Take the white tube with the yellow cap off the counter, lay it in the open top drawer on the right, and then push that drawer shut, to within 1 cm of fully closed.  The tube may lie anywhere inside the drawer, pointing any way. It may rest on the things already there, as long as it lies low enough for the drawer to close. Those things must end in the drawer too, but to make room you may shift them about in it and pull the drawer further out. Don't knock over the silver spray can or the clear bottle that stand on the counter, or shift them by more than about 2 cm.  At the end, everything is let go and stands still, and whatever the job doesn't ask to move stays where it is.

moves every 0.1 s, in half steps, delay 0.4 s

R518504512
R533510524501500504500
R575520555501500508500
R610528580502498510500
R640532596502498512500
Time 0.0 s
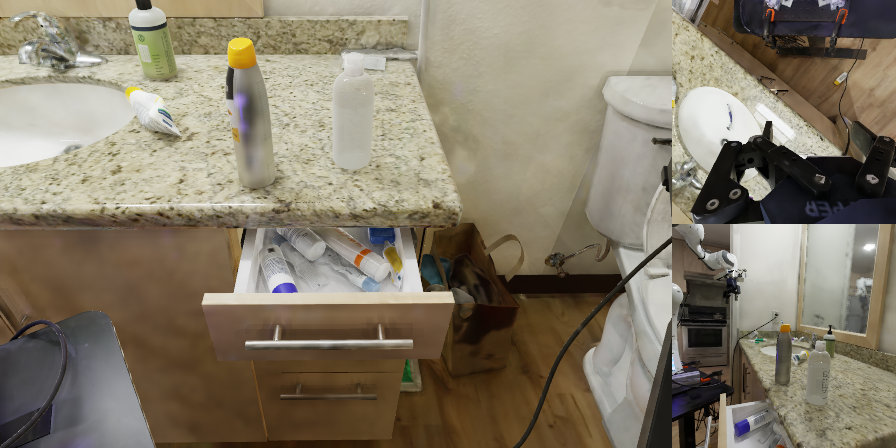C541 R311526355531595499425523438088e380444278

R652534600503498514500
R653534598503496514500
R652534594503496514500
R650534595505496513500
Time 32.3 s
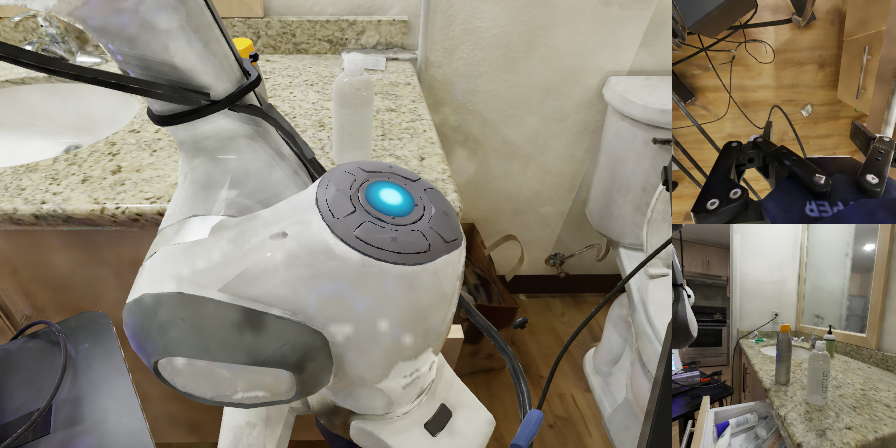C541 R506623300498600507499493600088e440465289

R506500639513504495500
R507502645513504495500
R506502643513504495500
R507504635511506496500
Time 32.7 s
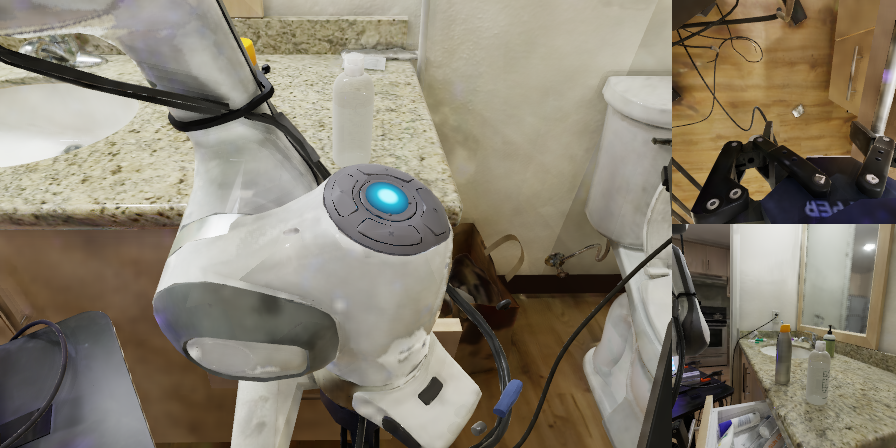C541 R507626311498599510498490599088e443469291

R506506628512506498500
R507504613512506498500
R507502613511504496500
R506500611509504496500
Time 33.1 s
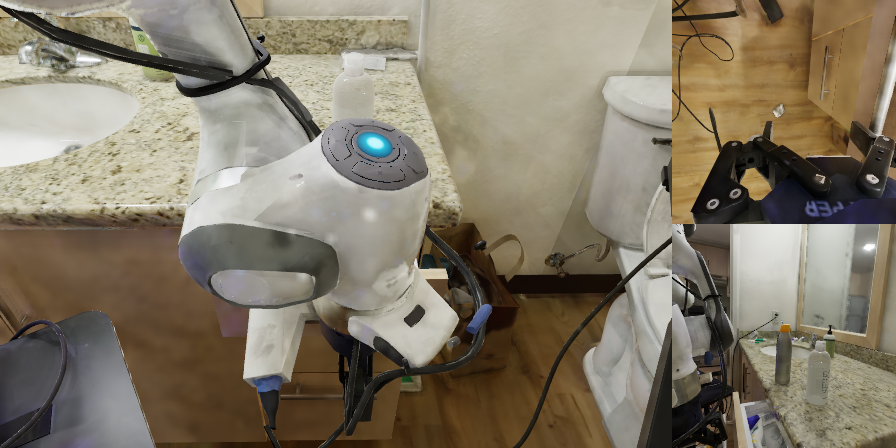C541 R507626329498599516497484599088e444471296

R506500605507506497500
R507496579507506497500
R506494549506506498500
R508482493503506497500
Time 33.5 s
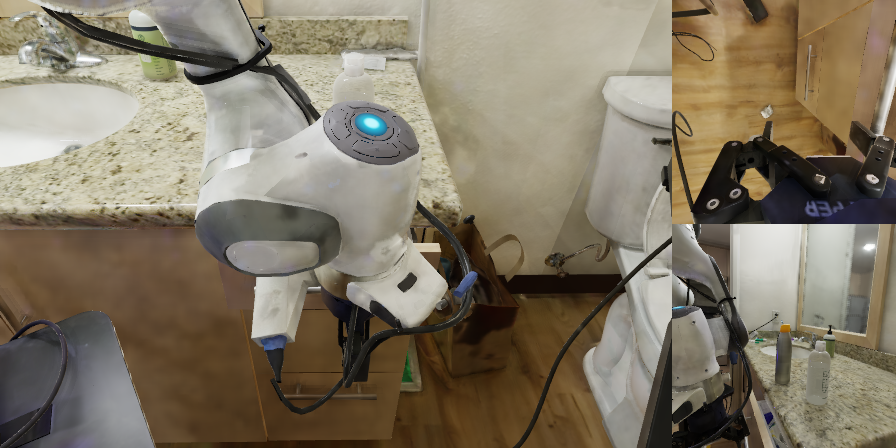C541 R507627343498598520497480598088e445474301

R508470450501506497500
R507440440
R499412441
R488378453
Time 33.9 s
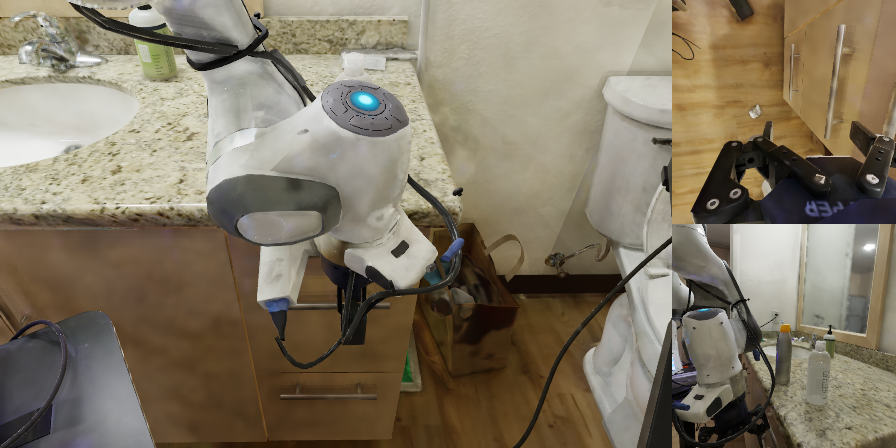C541 R507627354498598522497478597088e445475304

R478356466
R475372473
R471396475
R472436477
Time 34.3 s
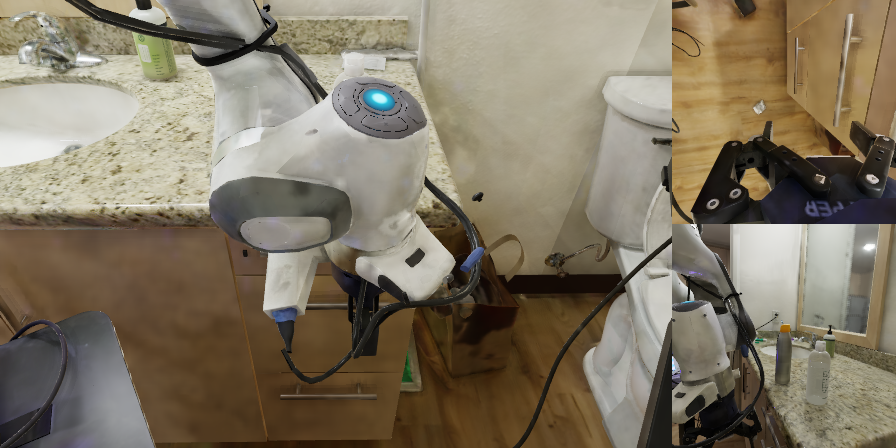C541 R511622348500597522500478597088e444472301

R472468478
R475486480
R480492482
R483492483
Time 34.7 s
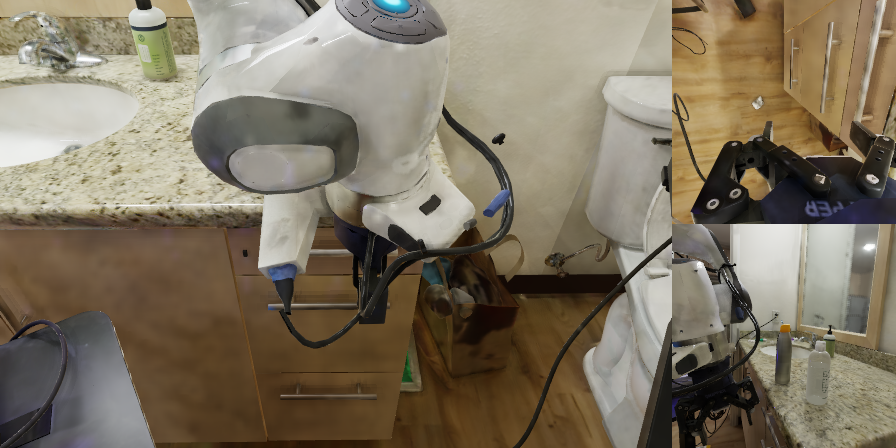C541 R511605347500597524498476597088e435463297

R485490484
R489488487
R490488491
R494492496
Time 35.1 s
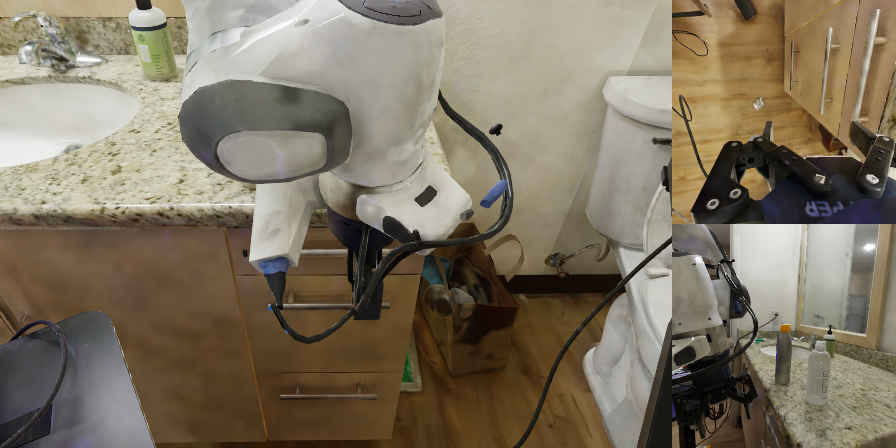C541 R509604346500597523498477597088e433461296

R496496500
hold
hold
R503504501
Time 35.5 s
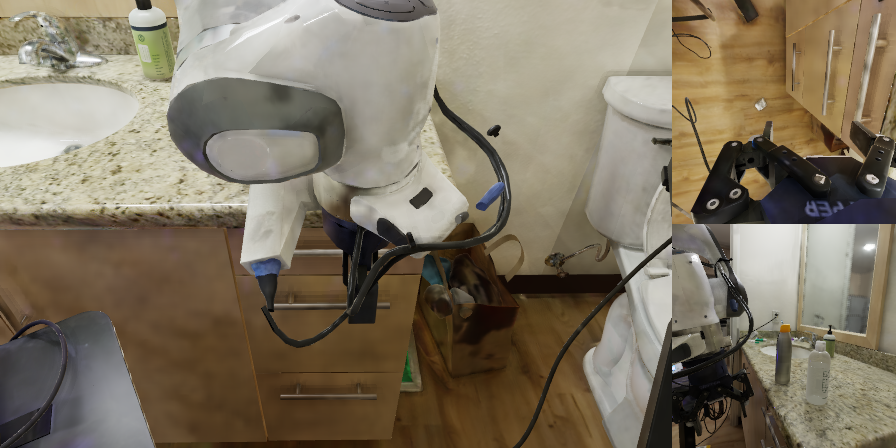C541 R508603344500597523499477597088e431460296

R503504501
R503504501
R503504501
R503504501
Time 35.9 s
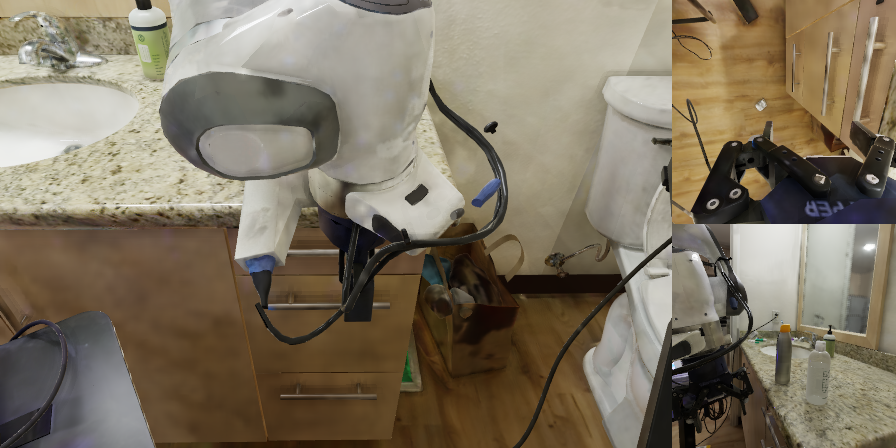C541 R507602344500597523499477597088e431459295

R503504501
R503504501
R503504501
R503504501
R503502501
R503502503
R503500503
R503500503
R505500502
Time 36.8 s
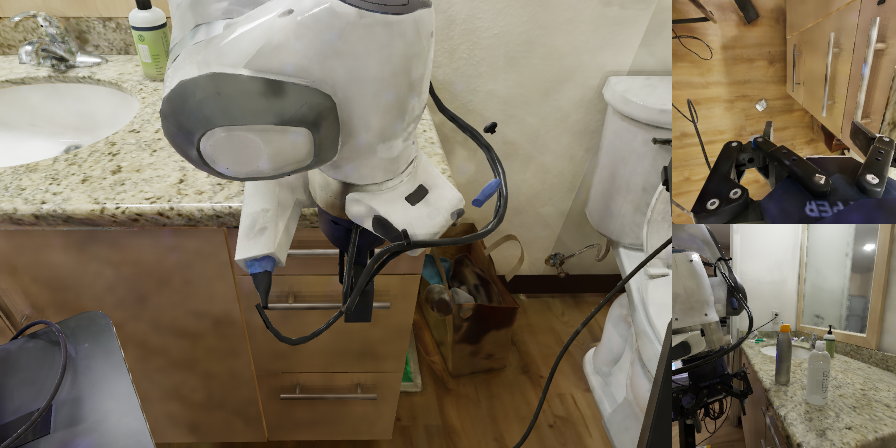C541 R507602344500597522499478597088e431459295

R505500502
hold
hold
hold
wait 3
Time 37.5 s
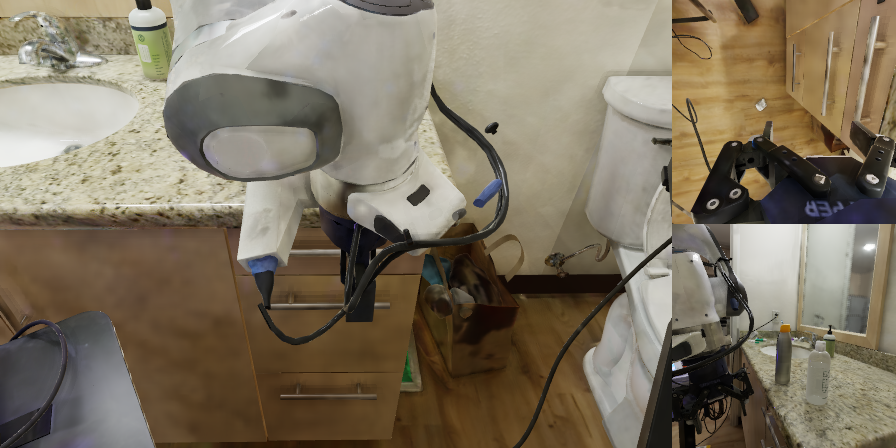C541 R508602344500597523499477597088e431460295

hold
hold
hold
hold
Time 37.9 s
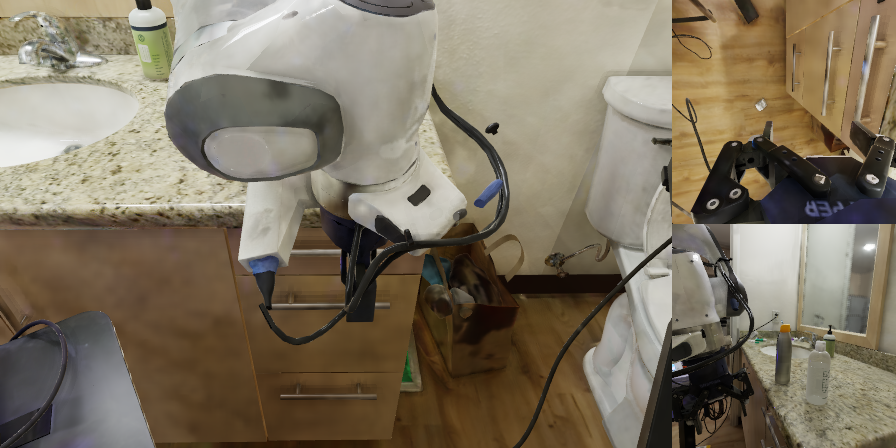C541 R508602344500597523499477597088e431460295

done
